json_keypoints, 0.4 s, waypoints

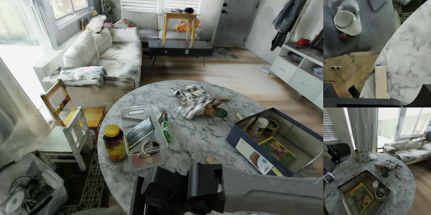R 382 325 58, 25 29 -92, 77 -64 0, 47. Camera 295 453 604, 59 -51 -63, -61 -79 6
{"arm": {"points": [352.5, 289.9, 169.0, 356.4, 346.1, 57.9, 407.8, 303.2, 58.1]}}

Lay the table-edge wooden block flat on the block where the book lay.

{"arm": {"points": [370.1, 296.0, 144.1, 371.8, 351.7, 32.8, 424.5, 311.0, 33.1]}}
